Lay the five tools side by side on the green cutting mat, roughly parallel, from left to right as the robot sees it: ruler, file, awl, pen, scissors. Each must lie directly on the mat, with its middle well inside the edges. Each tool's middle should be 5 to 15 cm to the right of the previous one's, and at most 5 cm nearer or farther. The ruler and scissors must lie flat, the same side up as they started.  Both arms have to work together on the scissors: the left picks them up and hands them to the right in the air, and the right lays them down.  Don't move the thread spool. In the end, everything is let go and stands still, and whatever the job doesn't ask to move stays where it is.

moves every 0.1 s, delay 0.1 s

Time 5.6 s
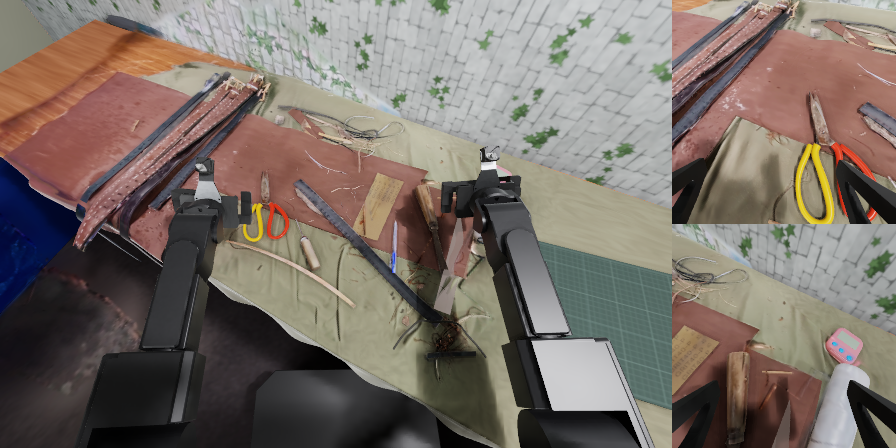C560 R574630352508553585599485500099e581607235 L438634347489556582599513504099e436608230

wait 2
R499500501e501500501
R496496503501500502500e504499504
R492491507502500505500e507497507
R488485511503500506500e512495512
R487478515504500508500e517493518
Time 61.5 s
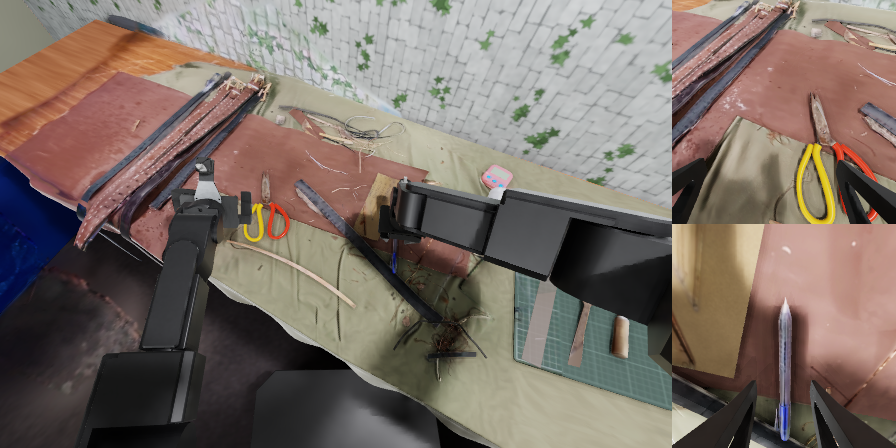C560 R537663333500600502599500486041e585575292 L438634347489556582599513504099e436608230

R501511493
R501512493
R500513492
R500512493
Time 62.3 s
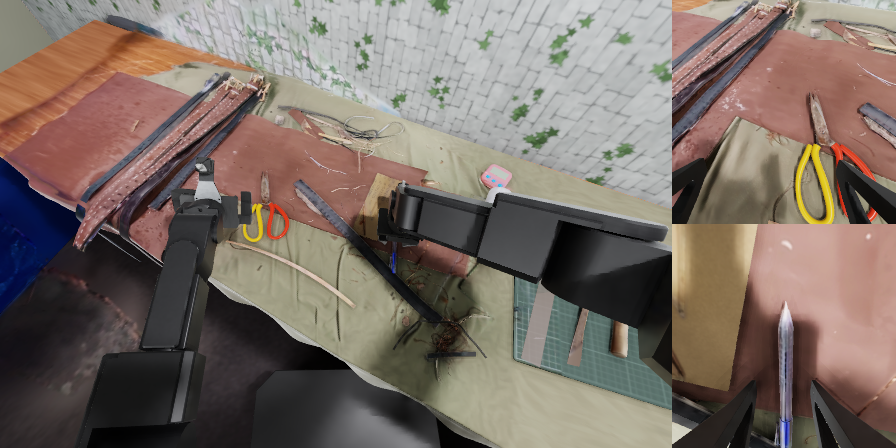C560 R537666333500600501599500485042e583577292 L438634347489556582599513504099e436608230

hold
R501502497
R501502498500500500460
R500502498500500500460
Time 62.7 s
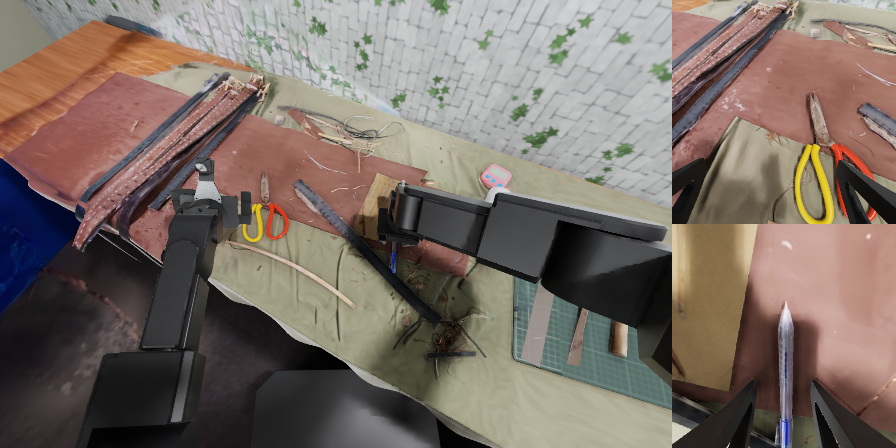C560 R537666333500600501599500485035e583577292 L438634347489556582599513504099e436608230

R500502498500500500473
R500501499500500500494
R500501499500500500493
R501501499500500500493
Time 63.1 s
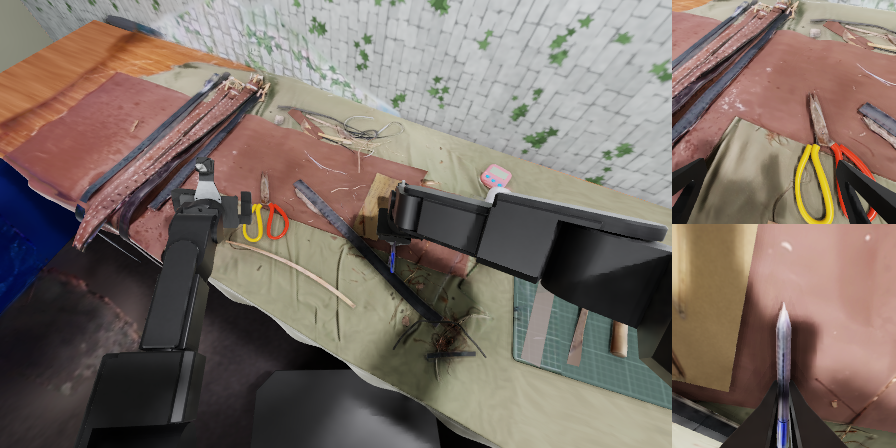C560 R537666333500600501599500485008e583577292 L438634347489556582599513504099e436608230

R501491499
R501481499
R498467501
R500458505
R499469508503498501493
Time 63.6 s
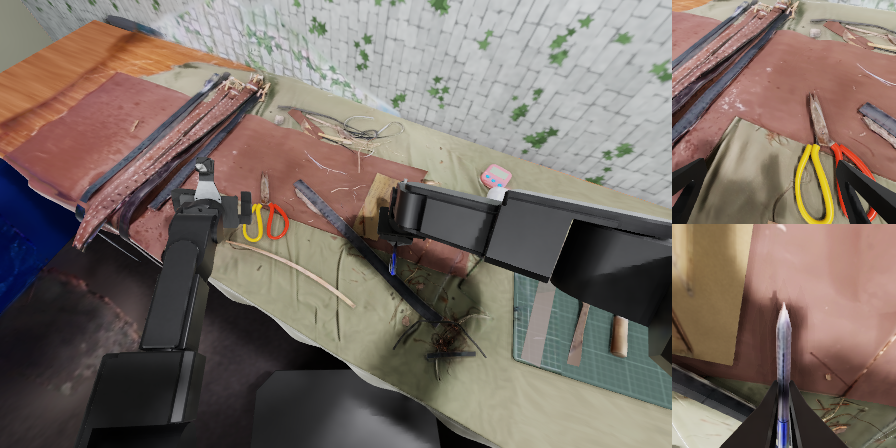C560 R537659331500600499599500484008e586575292 L438634347489556582599513504099e436608230

R497487505502498501493
hold
hold
hold
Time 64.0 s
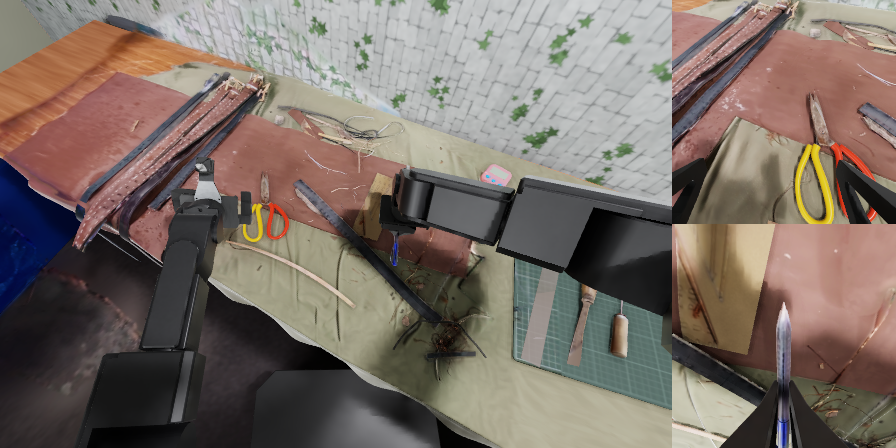C560 R536653333499600501599501485008e589571293 L438634347489556582599513504099e436608230

R511492495
R522485490
R531484488500501500493
R532487489501502500493
R527491488501502501493
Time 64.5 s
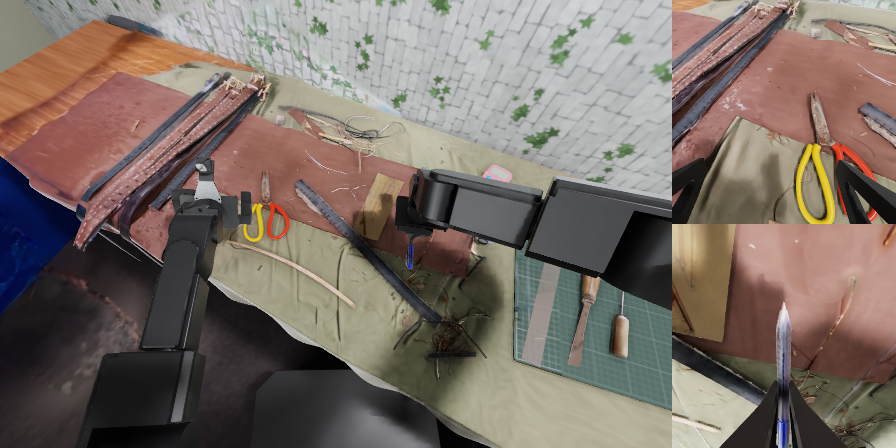C560 R545649329501600501599499484008e597569291 L438634347489556582599513504099e436608230

R525492487
R527498483499502501493
R529501482498503501493
R528501483499503501493
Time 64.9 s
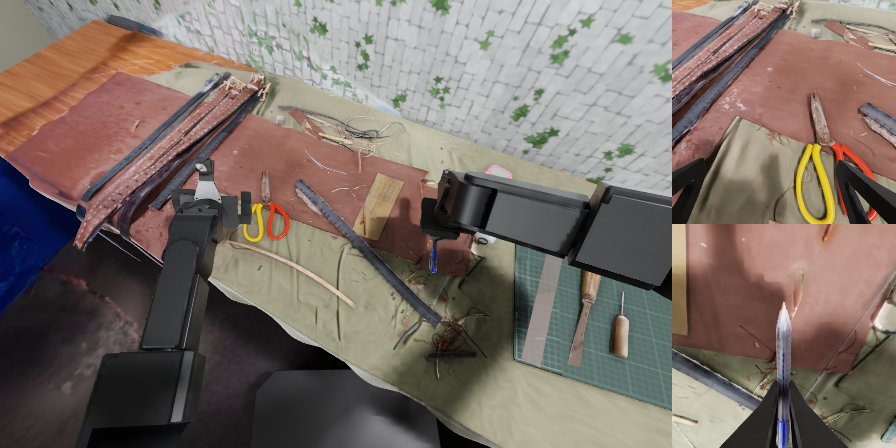C560 R557646325501600502598500482008e608566285 L438634347489556582599513504099e436608230

R528501484499503501493
R528502483499503501493
R529502484499503501493
R528502483499503501493
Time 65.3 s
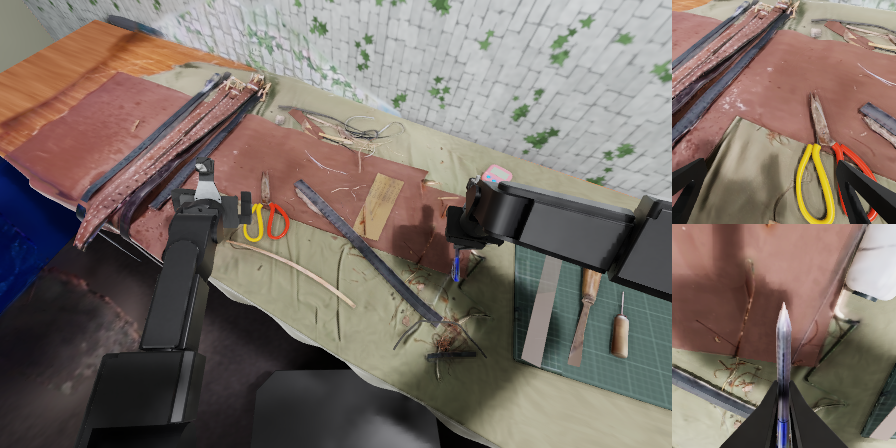C560 R568647320501600501598500478008e617564278 L438634347489556582599513504099e436608230

R529502484500503501493
R528502484499503501493
R530501483499503500493
R530501485499503501493
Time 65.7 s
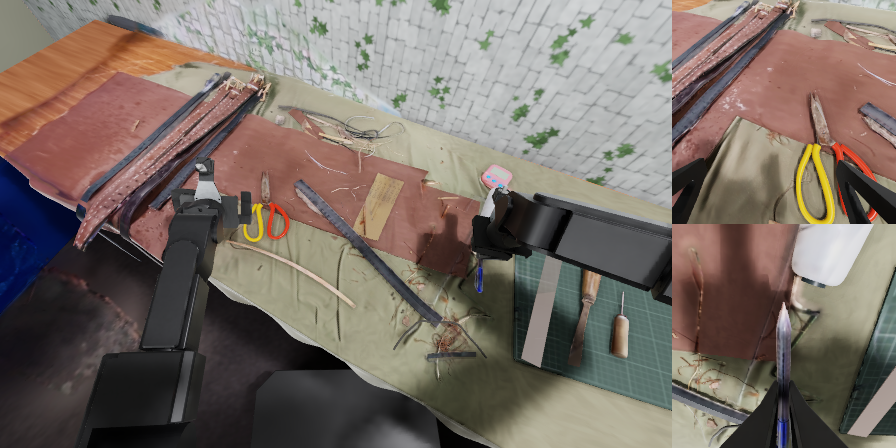C560 R580647315501600501597500475008e624562271 L438634347489556582599513504099e436608230

R529501484499503501493
R531502484499503500493
R529502484499503501493
R530502484499504500493
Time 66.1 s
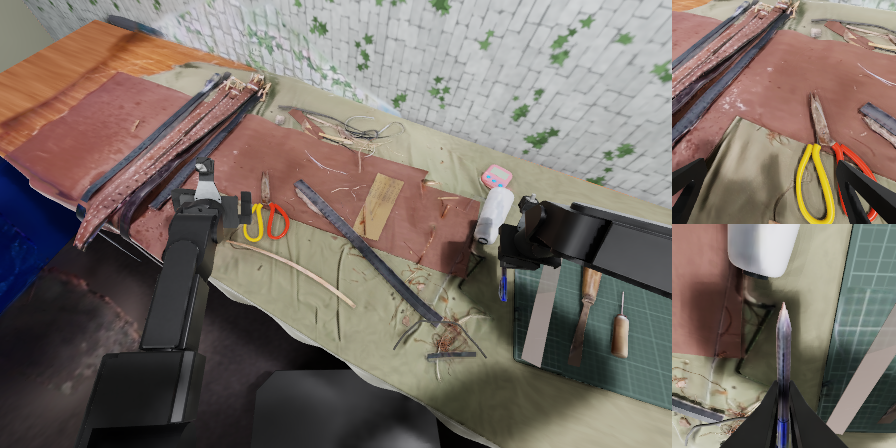C560 R591648310500600501596500472008e631558264 L438634347489556582599513504099e436608230

R532502484499504500493
R532502485500504500493
R534502485499504499493
R535502484499504499493
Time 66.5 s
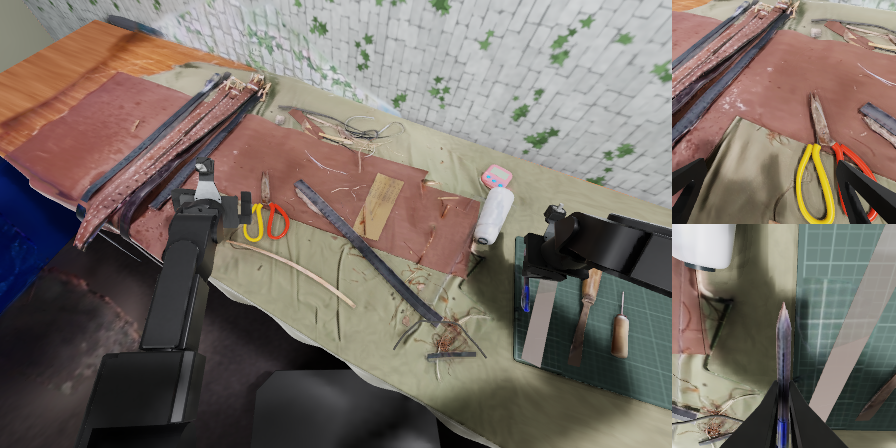C560 R602648305499600501595501470008e636553257 L438634347489556582599513504099e436608230

R536502485499504499493
R537503484499505499493
R537503485499505499493
R537503485499505499493
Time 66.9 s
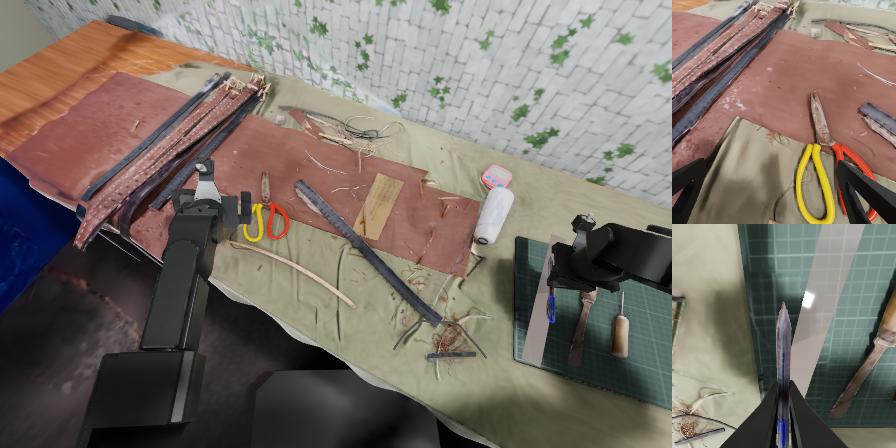C560 R613649300499600501594502467008e640549252 L438634347489556582599513504099e436608230

R537502485499505498493
R538502485499505498493
R537502485499504499493
R538502484499504499493
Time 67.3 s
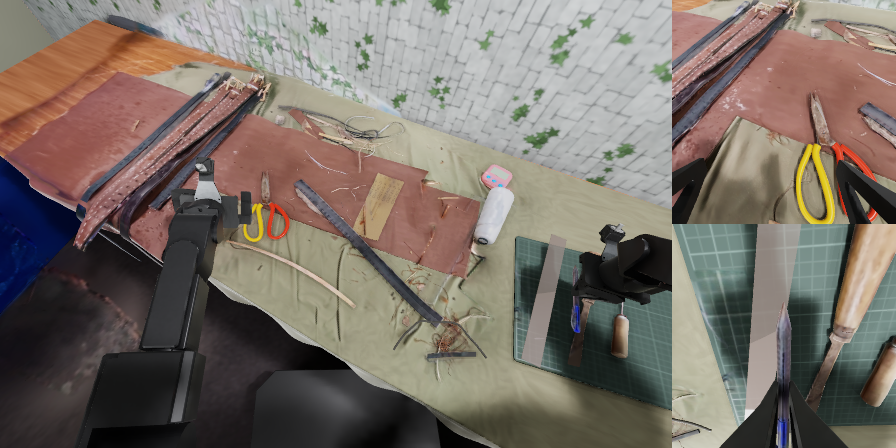C560 R624649295498600501593502464008e643544247 L438634347489556582599513504099e436608230

R539502484499505498493
R539501484499505498493
R538501485500505499493
R539501484500505498493
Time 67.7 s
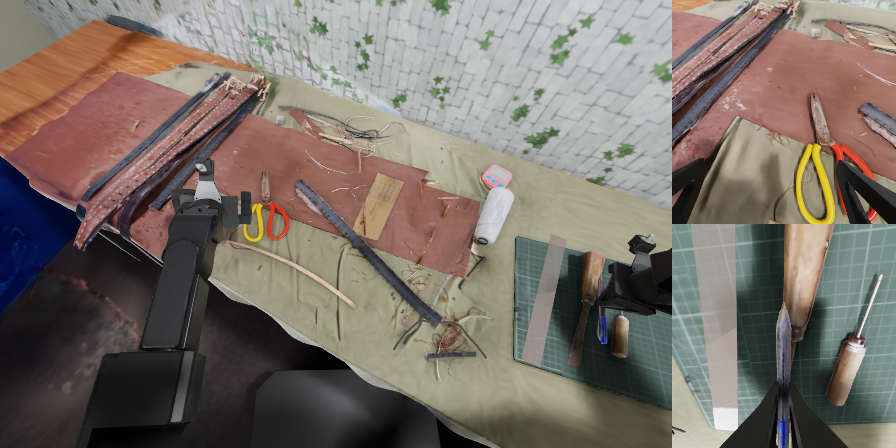C560 R636650290498600501592502461008e645541244 L438634347489556582599513504099e436608230

R540501483499505497493
R539501484499505498493
R539501485499505499493
R540501484499505498493
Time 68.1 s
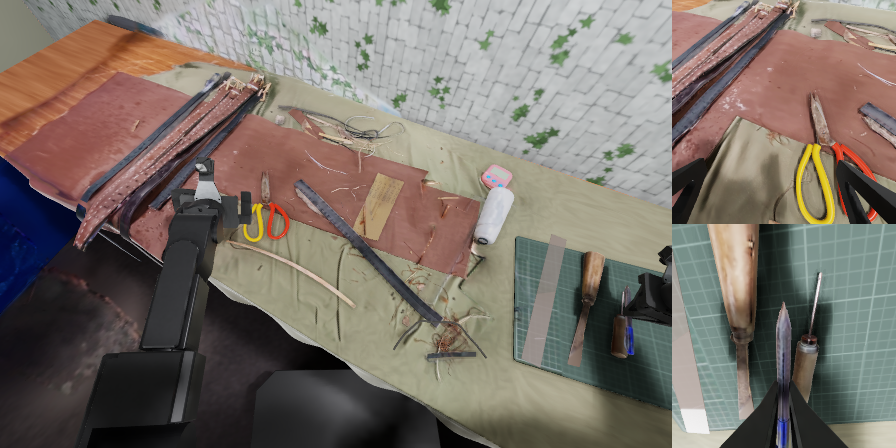C560 R647651285498600501591502458008e646539242 L438634347489556582599513504099e436608230

R541501484500505497493
R539502484500505498493
R539504484499505498493
R535511487499505498493
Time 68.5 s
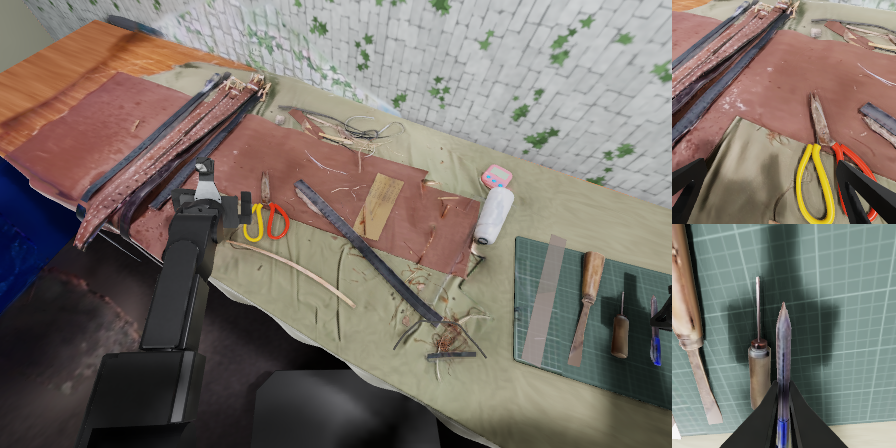C560 R659652281498600501589502455008e646539241 L438634347489556582599513504099e436608230

R527516489500505498493
R514518492500504499493
R505517494
R505513497
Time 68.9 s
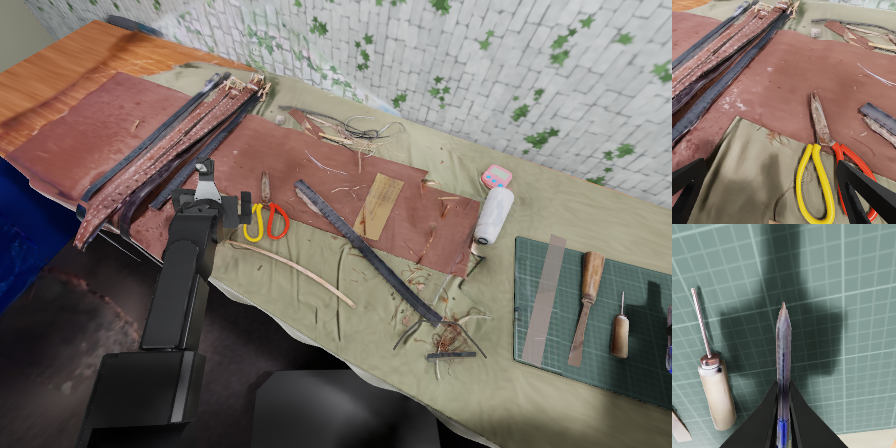C560 R667657278500600500588500452008e644543242 L438634347489556582599513504099e436608230

R504513498
R503511498
R503509499
R503508500
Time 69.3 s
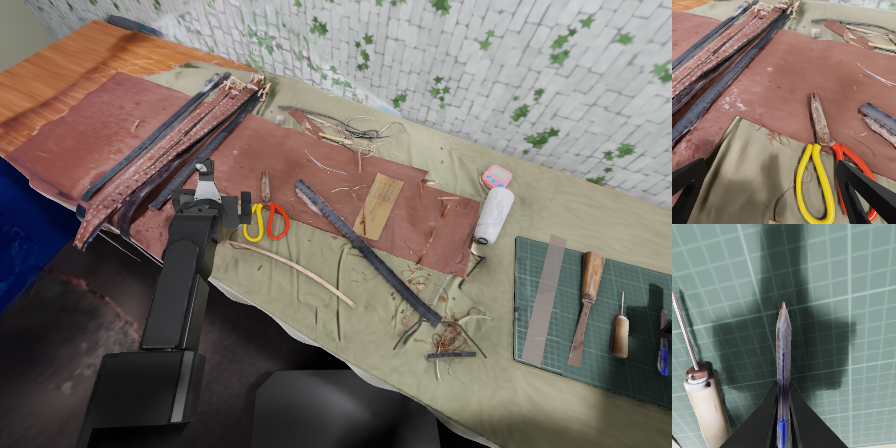C560 R668661277499600500587501451008e643547243 L438634347489556582599513504099e436608230

R503509500
R502509500
R502506499
R503502499
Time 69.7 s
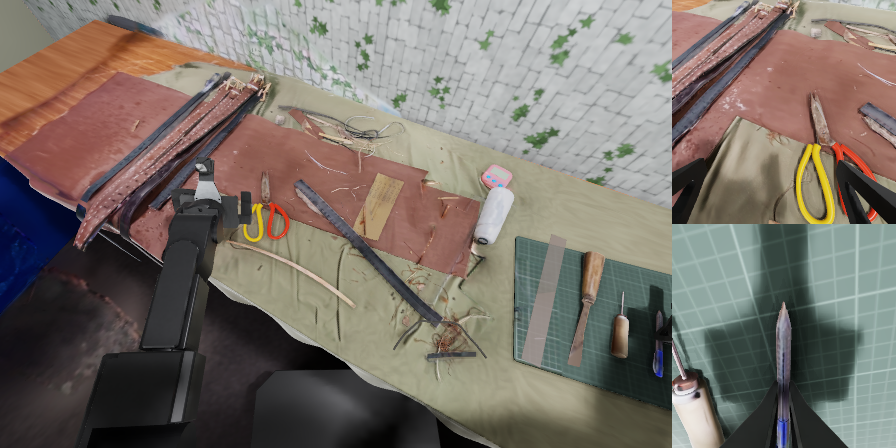C560 R668664277499600500587501451008e642550244 L438634347489556582599513504099e436608230

R504501500
R504501500
R503501500500500499521
R501501501500500500521
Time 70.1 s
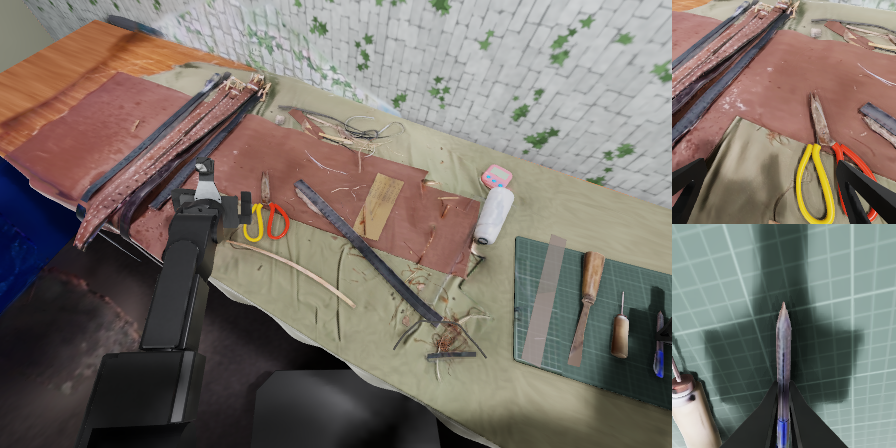C560 R668664276500600500587500451009e642551244 L438634347489556582599513504099e436608230

R500501501500500500517
hold
hold
hold
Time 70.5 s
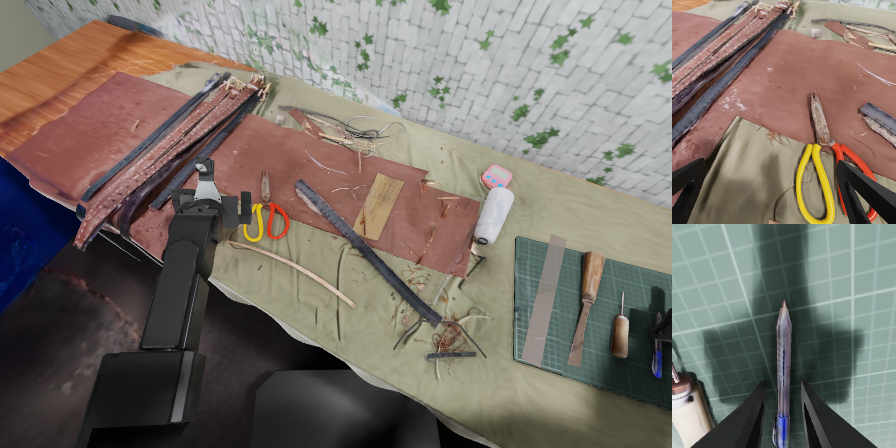C560 R668664277500600500587500451027e642551244 L438634347489556582599513504099e436608230

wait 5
L504501501500500499500e499500502
L514504505499500496500e495498509
L528510508498500493500e491496517
L536517510495500493500e486493526
L534521508492500493500e482490533
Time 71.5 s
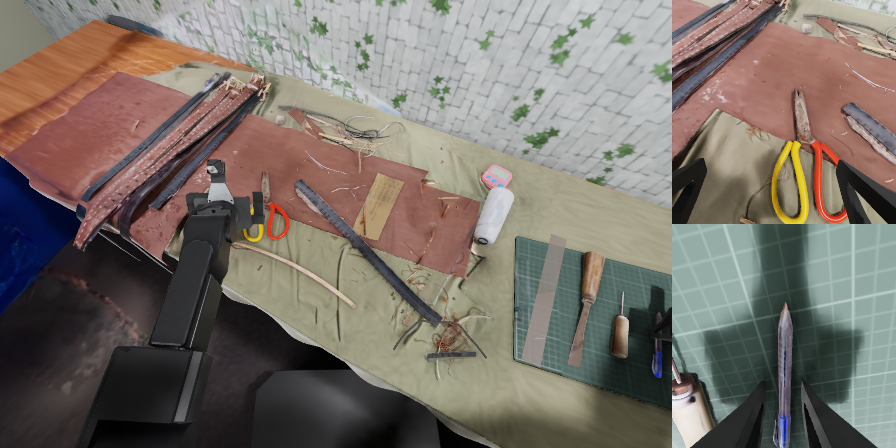C560 R668664277500600500587500451027e642551244 L447637348493559581600504506099e434607233

L529528501490499495500e482488533
L520535492488498499500e484488531
L512536487487498502500e487488527
L504529488489497503500e490490522
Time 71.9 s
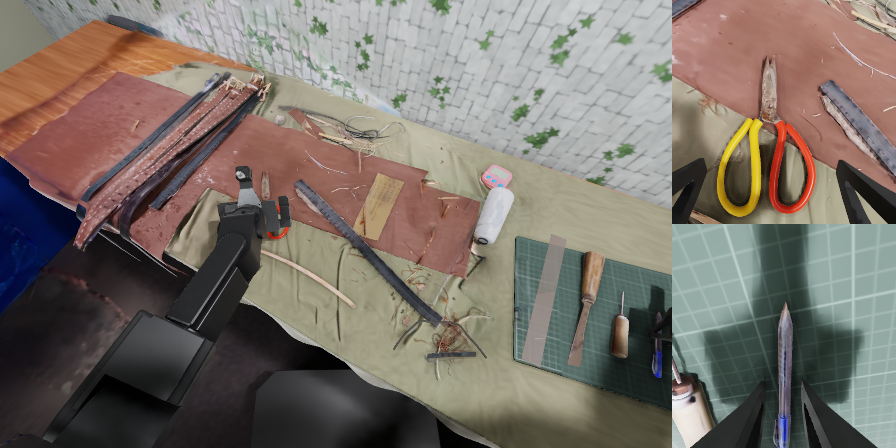C560 R668664277500600500587500451027e642551244 L458649346495571571599496511099e428603244

L499517493493498503500e493493515
L497507499497500502500e496496508
L496501502
L495499503
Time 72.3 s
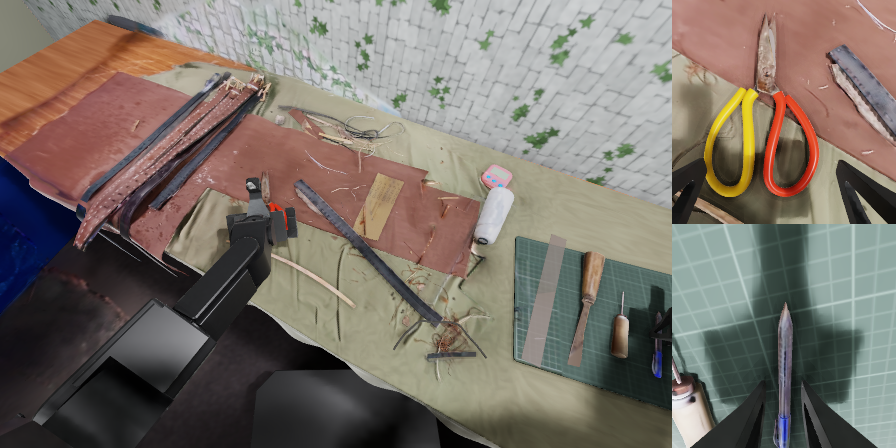C560 R668664277500600500587500451027e642551244 L460656343493576564599499513099e426601249

L496499504
L496499504
L496499503
L497499502
hold
